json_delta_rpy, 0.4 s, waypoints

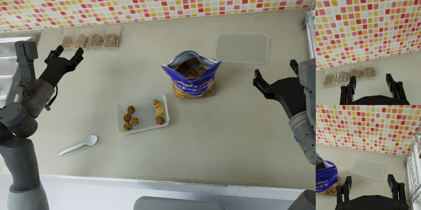R 469 -328 215, 93 25 -27, 26 -96 3, 72. L 565 223 198, 95 -17 -25, -17 -98 0, 62. Camera 147 -205 778, 38 23 -90, 9 -97 -21

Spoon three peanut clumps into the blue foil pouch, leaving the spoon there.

{"left": {"position": {"x": -106.4, "y": 26.6, "z": -64.7}, "rotation": {"roll": 2.8, "pitch": 5.8, "yaw": -22.8}, "grip": 0.36}}
